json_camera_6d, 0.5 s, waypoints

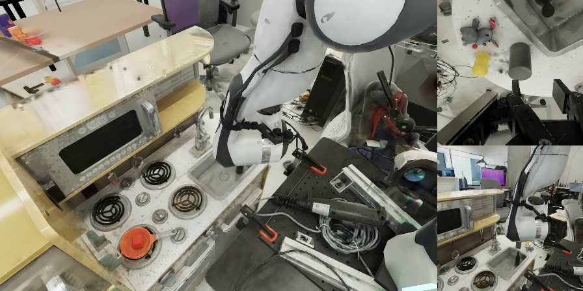R 100 -55 865, -2 13 99, -99 12 -4, 42. Camera 755, 0 -66 -75
{"arm": {"position": [0.100, -0.055, 0.865], "rotation": [0.124, 0.984, -0.129, -0.992, 0.120, -0.040], "gripper": 0.042}}

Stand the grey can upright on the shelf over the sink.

{"arm": {"position": [0.095, -0.052, 0.898], "rotation": [-0.056, 0.998, -0.031, -0.995, -0.054, 0.085], "gripper": 0.042}}
